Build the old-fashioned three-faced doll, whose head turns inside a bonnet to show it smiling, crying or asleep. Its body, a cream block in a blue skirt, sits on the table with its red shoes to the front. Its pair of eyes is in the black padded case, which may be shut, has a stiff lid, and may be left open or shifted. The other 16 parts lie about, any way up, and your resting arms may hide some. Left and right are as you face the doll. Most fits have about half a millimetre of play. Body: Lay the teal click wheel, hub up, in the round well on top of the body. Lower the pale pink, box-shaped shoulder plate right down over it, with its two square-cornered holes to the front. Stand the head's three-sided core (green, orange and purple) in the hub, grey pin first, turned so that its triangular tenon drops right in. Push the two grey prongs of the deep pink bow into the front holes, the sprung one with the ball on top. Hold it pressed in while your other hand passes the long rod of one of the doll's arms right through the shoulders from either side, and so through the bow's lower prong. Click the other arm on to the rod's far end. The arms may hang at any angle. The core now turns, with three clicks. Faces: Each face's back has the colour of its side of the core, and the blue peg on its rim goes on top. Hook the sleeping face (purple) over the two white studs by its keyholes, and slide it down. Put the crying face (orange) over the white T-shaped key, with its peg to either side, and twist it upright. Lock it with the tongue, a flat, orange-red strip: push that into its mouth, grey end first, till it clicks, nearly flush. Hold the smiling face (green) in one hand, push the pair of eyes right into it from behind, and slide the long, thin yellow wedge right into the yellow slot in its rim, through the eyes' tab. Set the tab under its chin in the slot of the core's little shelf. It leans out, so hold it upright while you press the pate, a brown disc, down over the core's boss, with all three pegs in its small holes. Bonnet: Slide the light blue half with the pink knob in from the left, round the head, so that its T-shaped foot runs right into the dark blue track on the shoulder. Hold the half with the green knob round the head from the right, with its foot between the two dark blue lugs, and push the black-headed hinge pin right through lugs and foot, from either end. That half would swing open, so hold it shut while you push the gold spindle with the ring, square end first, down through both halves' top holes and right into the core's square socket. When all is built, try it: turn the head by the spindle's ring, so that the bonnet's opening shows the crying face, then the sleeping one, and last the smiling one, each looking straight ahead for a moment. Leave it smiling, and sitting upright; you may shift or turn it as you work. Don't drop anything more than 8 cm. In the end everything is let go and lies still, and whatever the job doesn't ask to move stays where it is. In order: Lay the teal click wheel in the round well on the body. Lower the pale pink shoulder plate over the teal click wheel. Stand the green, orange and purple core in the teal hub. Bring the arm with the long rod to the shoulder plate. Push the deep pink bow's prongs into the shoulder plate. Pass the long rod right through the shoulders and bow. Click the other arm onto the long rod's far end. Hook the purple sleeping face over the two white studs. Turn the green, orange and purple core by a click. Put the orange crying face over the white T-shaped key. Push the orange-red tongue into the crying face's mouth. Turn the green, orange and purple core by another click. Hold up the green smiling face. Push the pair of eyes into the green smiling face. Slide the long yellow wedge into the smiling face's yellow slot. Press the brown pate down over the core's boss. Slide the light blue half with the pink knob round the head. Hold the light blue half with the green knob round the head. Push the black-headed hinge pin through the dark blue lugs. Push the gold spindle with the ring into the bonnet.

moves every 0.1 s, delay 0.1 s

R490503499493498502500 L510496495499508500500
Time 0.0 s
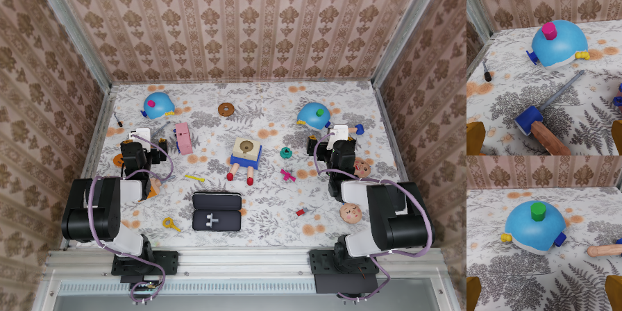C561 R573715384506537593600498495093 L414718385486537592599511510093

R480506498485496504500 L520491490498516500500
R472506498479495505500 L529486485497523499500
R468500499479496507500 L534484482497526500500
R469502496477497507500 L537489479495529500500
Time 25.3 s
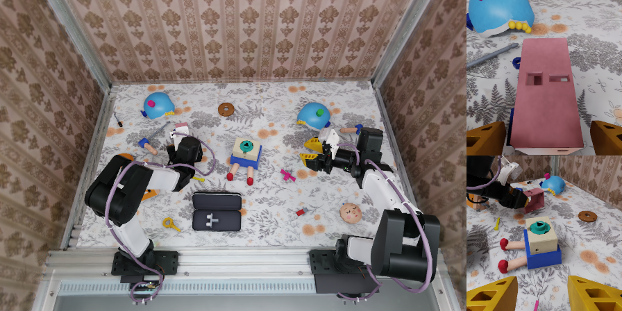C561 R545696360414528542544500590036 L446727388482550585598498521061

hold
hold
hold
L500501500499500500460
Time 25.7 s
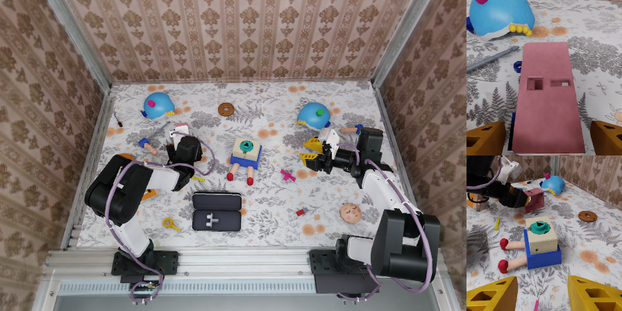C561 R545696360414528542544500590036 L446727388482549585598499521061

L499501499499500500460
L500501499499500500460
L500501499499500500460
L500501499499500500460
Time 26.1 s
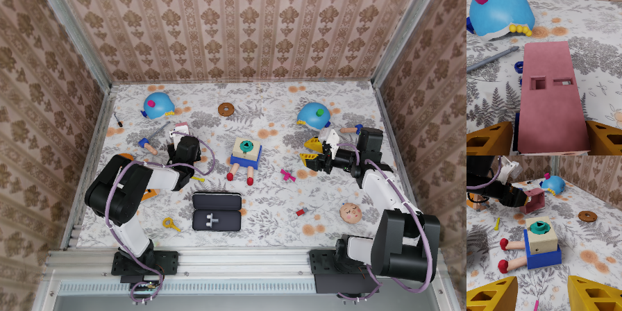C561 R545696360414528542544500590036 L446727388482549585598499521051

hold
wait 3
L500501499500500500514
L500501499500500500511
L500501499500500500510
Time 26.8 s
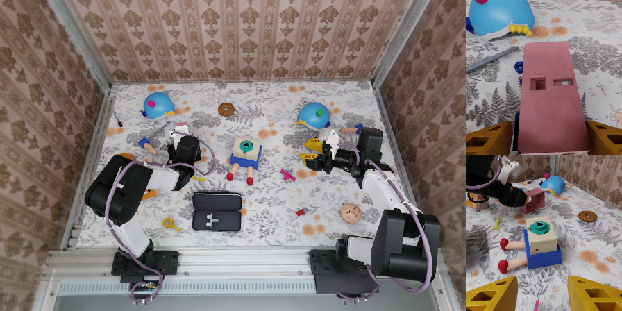C561 R545696360414528542544500590036 L446727388483550585598499521057

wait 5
L502496491
L505492483
L503492484
L502489480
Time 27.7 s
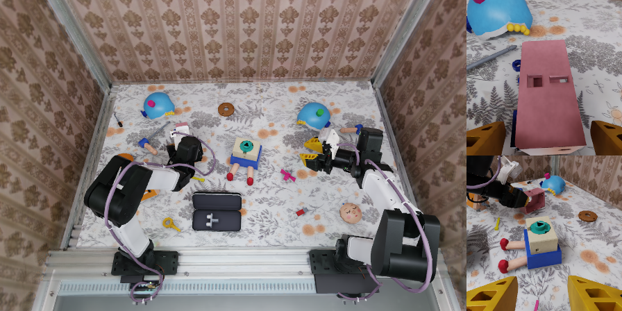C561 R545696360414528542544500590036 L448726387484550585598498519062

L497491479
L496492477499497502500
L495495481499497502500
L494496484499497502500
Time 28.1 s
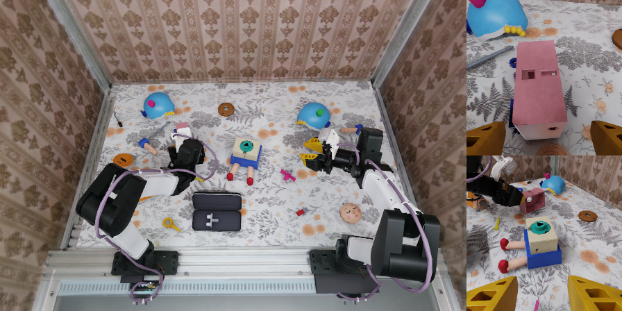C561 R545696360414528542544500590036 L450723383486549586598497518062

L493498484499496502500
L494498483499497502500
L495496484500497501500
L494496484500497501500
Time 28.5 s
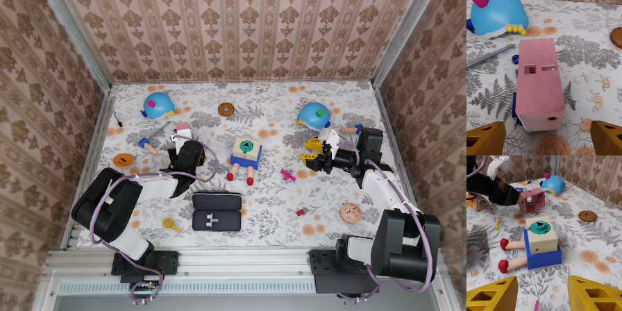C561 R545696360414528542544500590036 L450722381485550585598498518062

L494496484500497502500
L494497487499497502500
L493499489499497502500
L493500491499496502500
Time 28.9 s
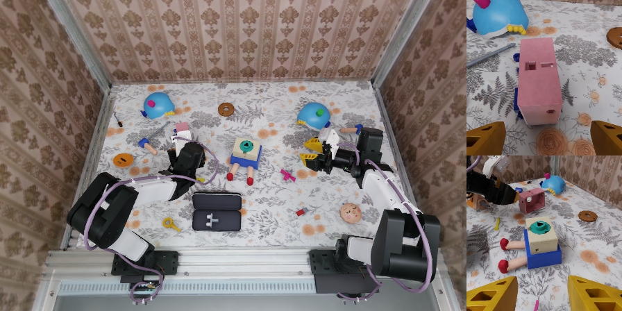C561 R545696360414528542544500590036 L451720379486550586598497518062

L493500492500497501500
L494499493501497501500
L494498494501497501500
L495498495
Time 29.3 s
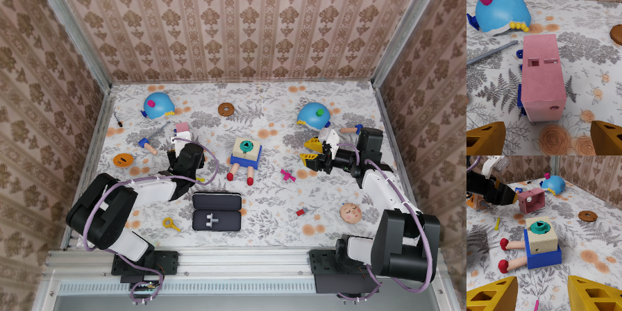C561 R545696360414528542544500590036 L450721378485551585598498519062

L496499496
L497501497
L499502498
hold
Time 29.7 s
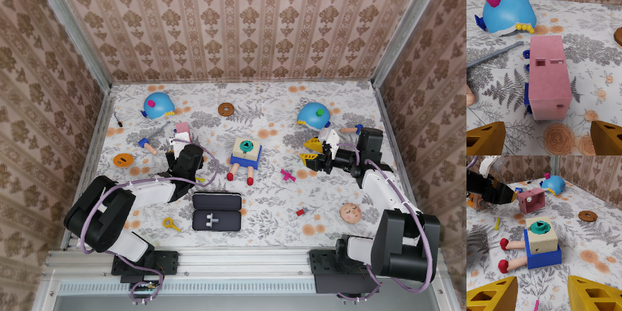C561 R545696360414528542544500590036 L449720376482550585598499521062

hold
hold
hold
L500500501
L499500501
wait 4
L499504509500498501500
L499509517500497501500
L499510521500497501500
L500505524502497499500
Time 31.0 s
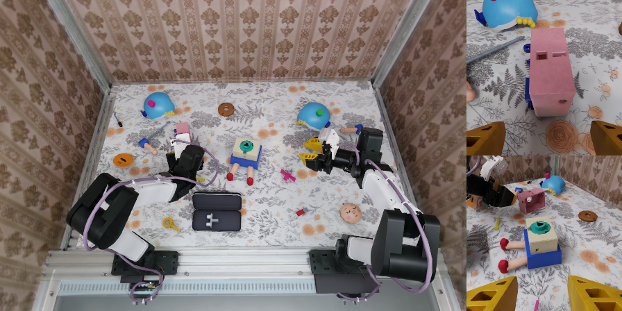C561 R545696360414528542544500590036 L448722376481551584598501522062

L502496525505498497500
L504494524506500497500
L505496523505501497500
L505497523505501498500
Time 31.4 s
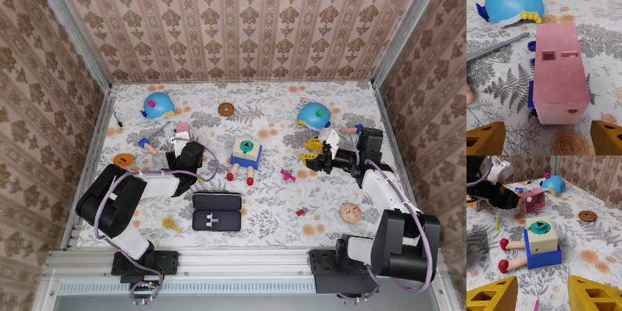C561 R545696360414528542544500590036 L446726380477553582597502526062

L507497523504502498500
L507497522504503498500
L507496520504503497500
L507497520504503497500
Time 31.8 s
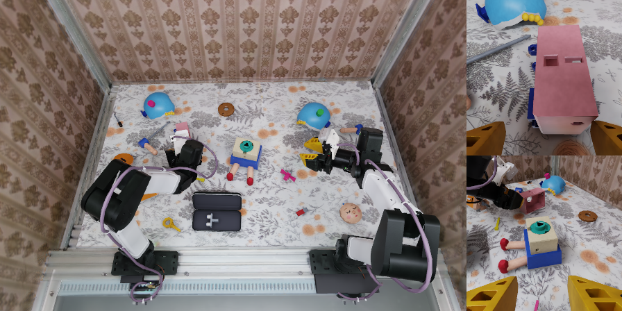C561 R545696360414528542544500590036 L445728383476552582596503527062

L507497521504503498500
L507497520504503498500
L508495518504503498500
L508494515504503498500
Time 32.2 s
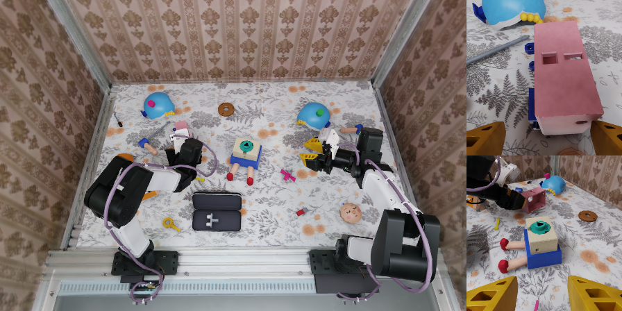C561 R545696360414528542544500590036 L445729384476552582596502526062

L508493515504503498500
L508494514504503498500
L508494514504502498500
L506495511503502498500
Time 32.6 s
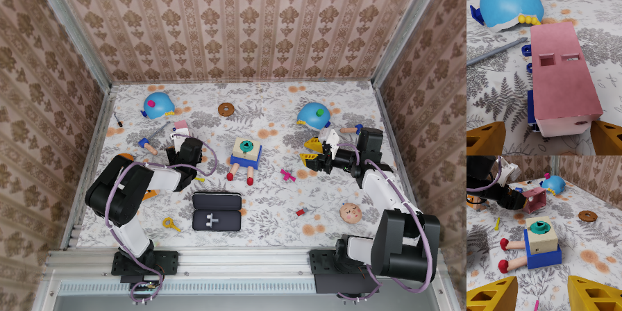C561 R545696360414528542544500590036 L445728386477551583597502526062

L504496507502501498500
L502498503
hold
hold
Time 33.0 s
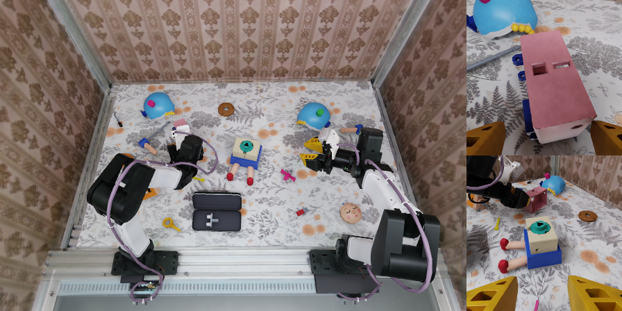C561 R545696360414528542544500590036 L447727388479550584597499524062

hold
hold
L500501500500500500460
L500501500500500500460
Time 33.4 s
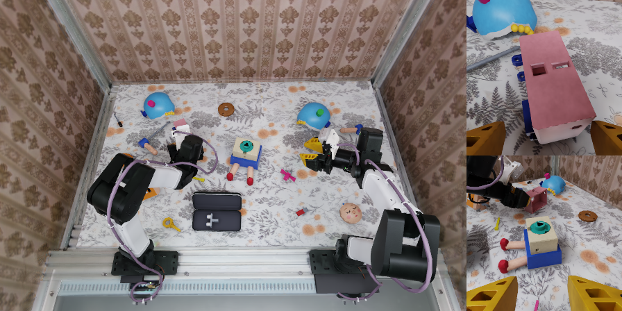C561 R545696360414528542544500590036 L447727388479550584597499524052

L500500500500500500460
L500500500500500500478
L499500500500500500490
L499499500
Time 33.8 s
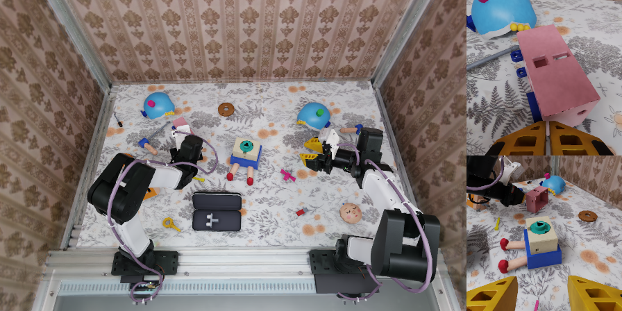C561 R545696360414528542544500590036 L447727388479550584597499524000

hold
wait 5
L500500499500500500540
L500500499500500500540
L500500499500500500540
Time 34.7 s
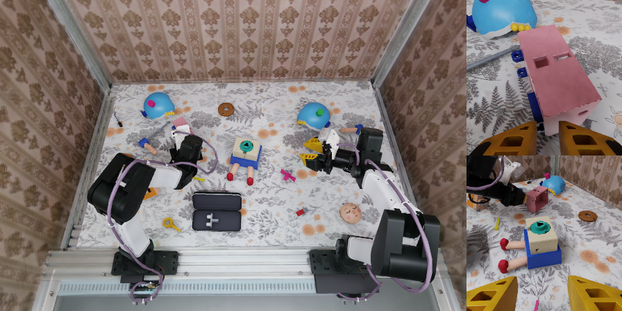C561 R545696360414528542544500590036 L447727388479550584597499524027

L500500499500500500522
L500500499500500500515
hold
hold
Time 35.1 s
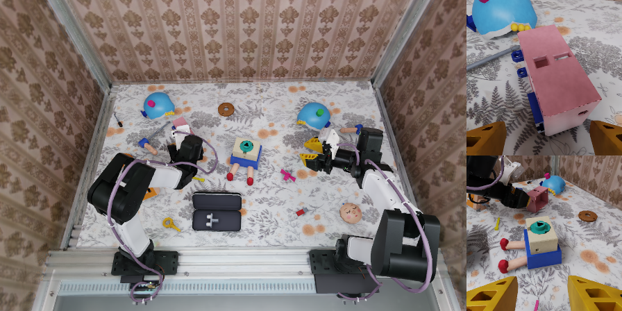C561 R545696360414528542544500590036 L447727388479550584597499524061

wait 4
L503495491
L506491484
L504491484
L502494479
L497499477497498502500
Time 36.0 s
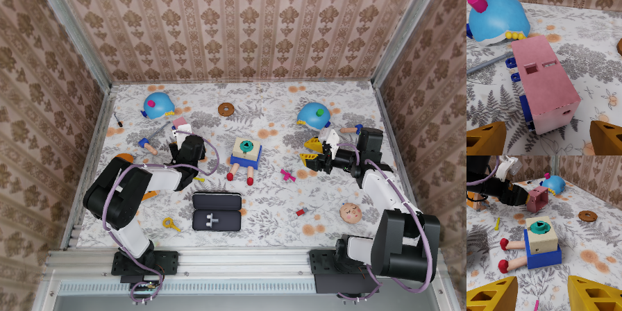C561 R545696360414528542544500590036 L450723387482547586598497522061

L495502475496497503500
L494503480496497503500
L494503482496496503500
L493505482496496503500
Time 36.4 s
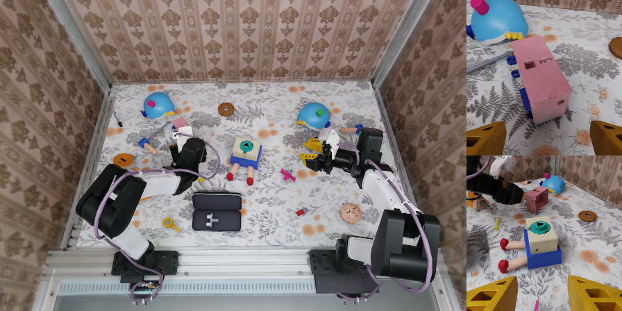C561 R545696360414528542544500590036 L451720384483547587598497521061

L494504481496497503500
L493503482497497502500
L493503482497496502500
L493504483497496503500
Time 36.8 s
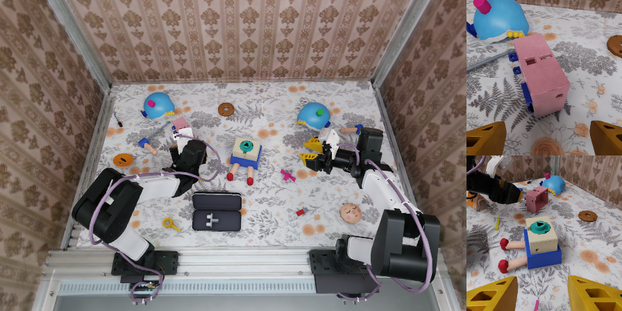C561 R545696360414528542544500590036 L452719381483548586598497521061

L493505485496496503500
L492507487496497503500
L491508489497497503500
L492507490497497503500
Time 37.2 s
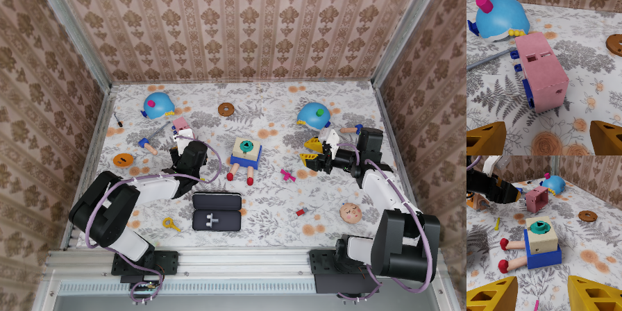C561 R545696360414528542544500590036 L452719379483548586598497521061

L492507491497497503500
L493506491498497502500
L494505492498497502500
L496504494498498502500
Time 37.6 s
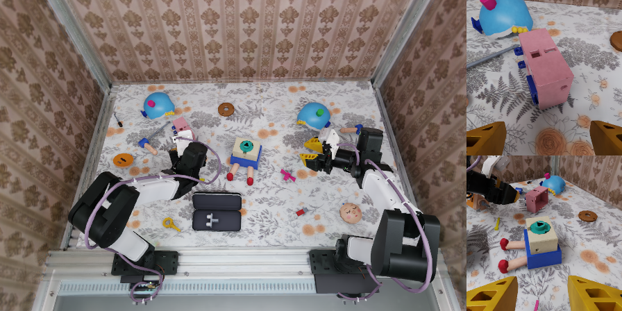C561 R545696360414528542544500590036 L451720378481549585597498522061

L497501498
hold
hold
hold
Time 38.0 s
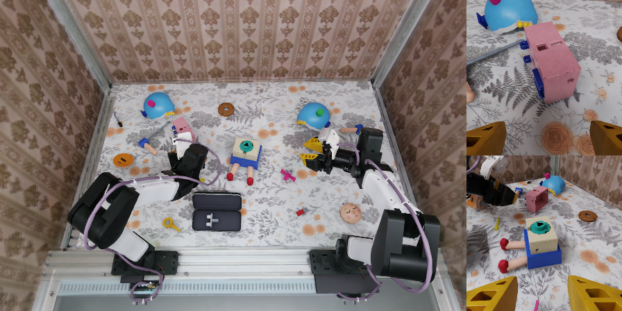C561 R545696360414528542544500590036 L450720376479550584597500524061

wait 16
L504499507501494499500
L508499512501488499500
L506501511500489500500
L504509508498487501500
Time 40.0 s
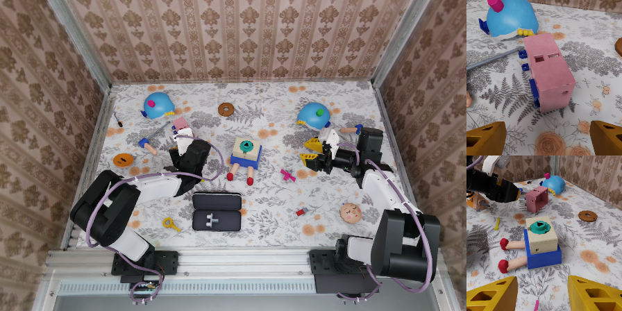C561 R545696360414528542544500590036 L452717380477548584596497529061

L499514503496486503500
L500513505496486503500
L499512501497490503500
L497512499497490504500
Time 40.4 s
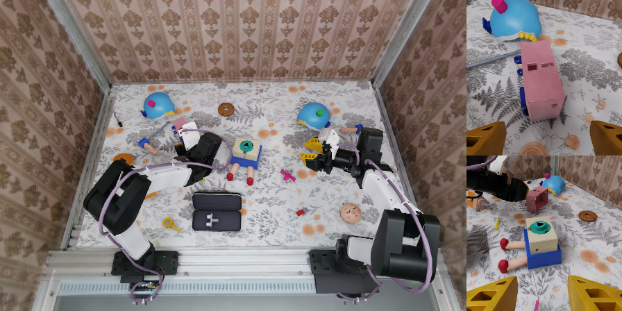C561 R545696360414528542544500590036 L454717384468548582592495539061

L497514499496490504500
L501513502496490504500
L500513501496490504500
L499513500496491505500
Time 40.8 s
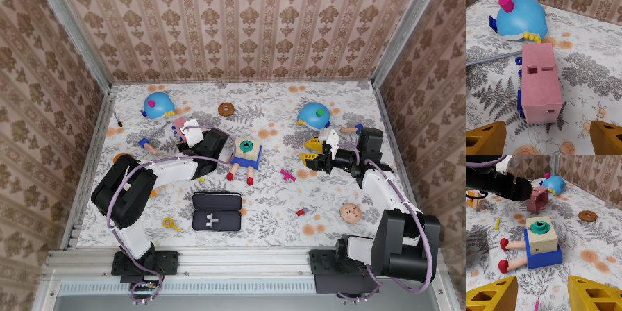C561 R545696360414528542544500590036 L455717386462549579588494546061

L497514497496493505500
L496514494496495506500
L495514493496497506500
L496513494496498506500
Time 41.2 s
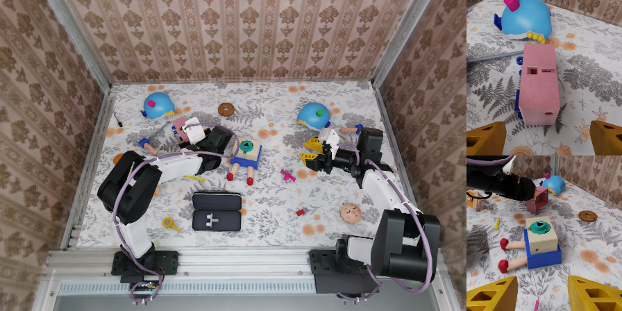C561 R545696360414528542544500590036 L455717387458549576586494551061

L497512495497499505500
L497512496497499505500
L498510496497499504500
L498507497498499503500
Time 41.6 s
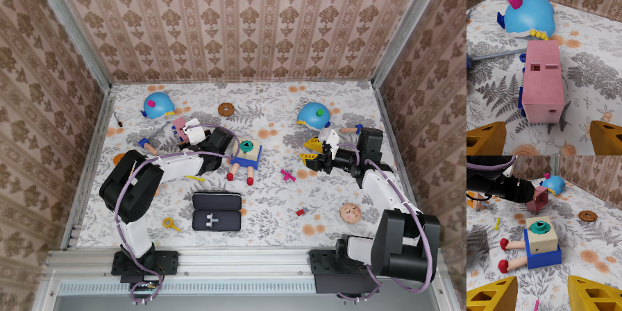C561 R545696360414528542544500590036 L455719386456550575585497552061

L499503498
hold
hold
hold
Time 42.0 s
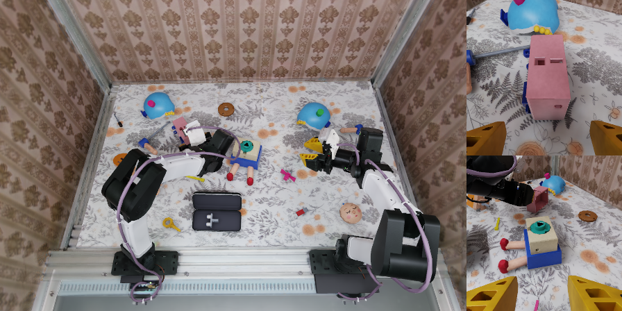C561 R545696360414528542544500590036 L454720385454550574585499553061

L498501504
L495503507
L494504509
L494505511
L494505513
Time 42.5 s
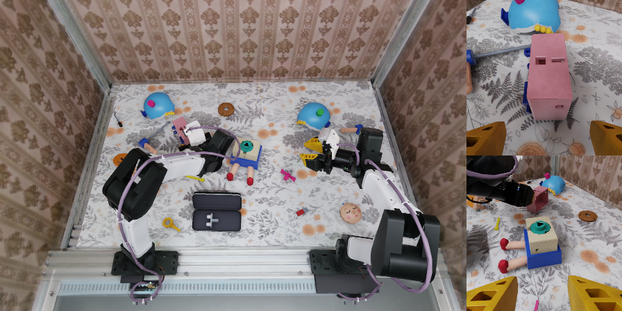C561 R545696360414528542544500590036 L454721386454550573585500553061

L495505514
L496505514
L497505514
L498506514501502498500
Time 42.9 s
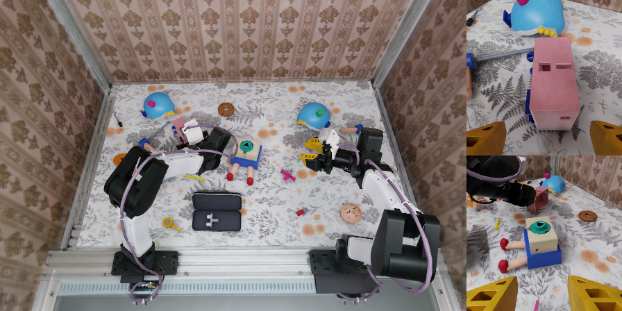C561 R545696360414528542544500590036 L451723388452549573584501555061

L499506514501503497500
L499506514501503497500
L499505515501503497500
L500504513501503497500
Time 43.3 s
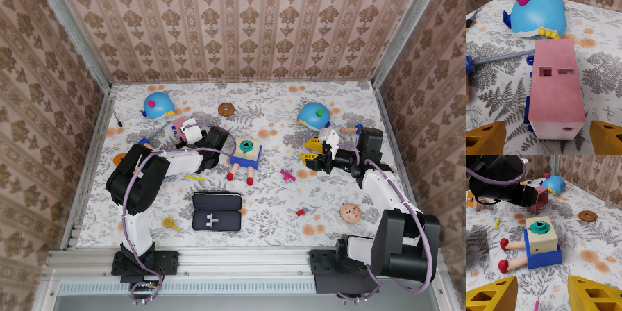C561 R545696360414528542544500590036 L449724390451548573583502555061

L501505512500503497500
L501504513501503496500
L501503513501503496500
L500503514501503496500
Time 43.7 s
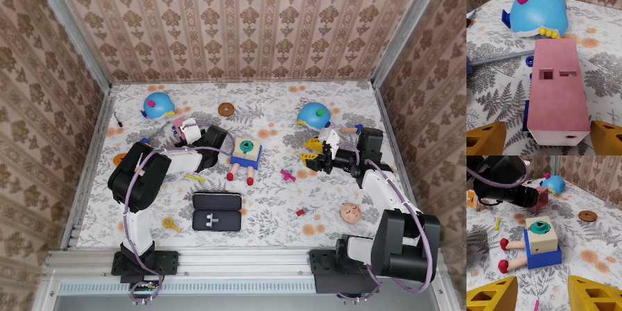C561 R545696360414528542544500590036 L448726392451548572583502555061

L501503514501503496500
L501502513501503496500
L503501511501504496500
L504500510501504496500
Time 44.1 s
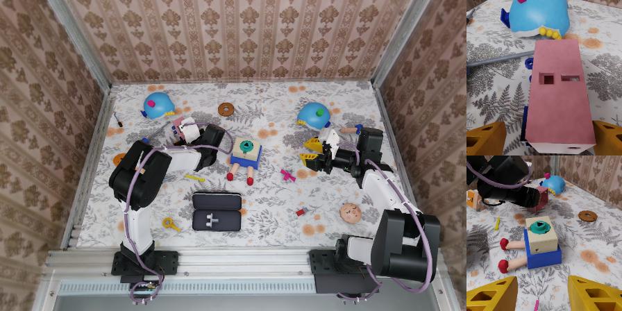C561 R545696360414528542544500590036 L447727393451549572583502555061

L504500509501504496500
L503500508501503497500
L503500508501503497500
L503500506501502497500
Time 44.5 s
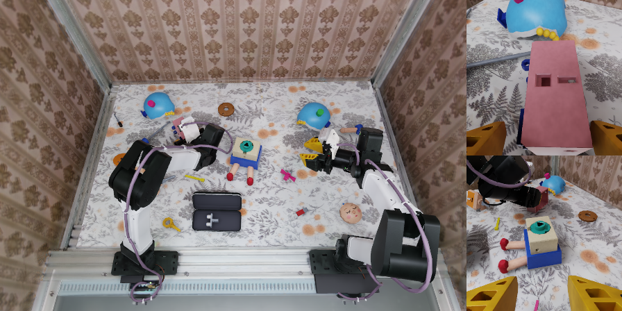C561 R545696360414528542544500590036 L448727394452549573584501554061

L503500504
L502500502
hold
hold
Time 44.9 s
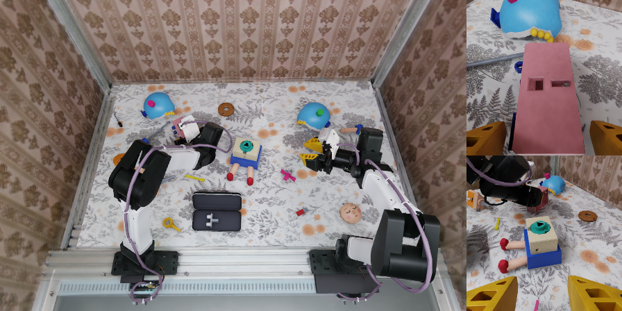C561 R545696360414528542544500590036 L448727396455550574585499553061

hold
hold
L499500500500500501460
L499500500500500501460
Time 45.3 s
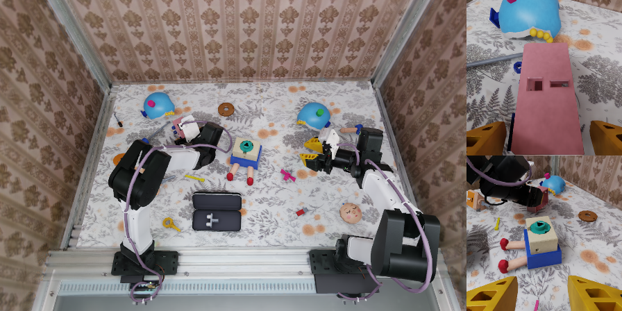C561 R545696360414528542544500590036 L448727396455550574585499553052

L500500500500500500460
L500500500500500500460
L500500500500500500460
hold
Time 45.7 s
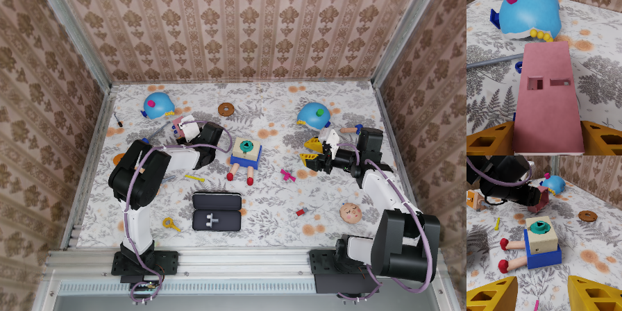C561 R545696360414528542544500590036 L448727396455550574585499553044

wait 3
R495483513497496498500 L500485499
R490467526494493495500 L500469499
R484461535492490493500 L503463499499504500490
R479473531489490492500 L505458498498508500490
R478491521484491492500 L506458497498511500490
